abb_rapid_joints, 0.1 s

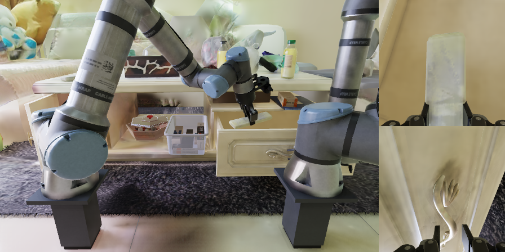R joints -131 -120 -150 -158 206 -138, 193 -375 111, 71 57 -41, -50 0 -86, 30. L joints -141 -117 -107 -17 96 30, 350 -253 199, 38 -30 -88, -92 -23 -32, 40. Camera -570 -3 493, 94 1 -33, 0 -100 -1
T_ROB_R: MoveAbsJ [-130.8,-120.1,-150.1,-158.0,206.3,-137.9], vmax, fine, tool0;
T_ROB_R: g_MoveTo 29.5;
T_ROB_L: MoveAbsJ [-141.0,-117.0,-107.4,-17.3,96.0,29.6], vmax, fine, tool0;
T_ROB_L: g_MoveTo 40.1;

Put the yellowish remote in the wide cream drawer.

T_ROB_R: g_MoveTo 29.4;
T_ROB_L: MoveAbsJ [-139.1,-122.7,-103.9,-22.4,91.5,34.6], vmax, fine, tool0;
T_ROB_L: g_MoveTo 0.1;
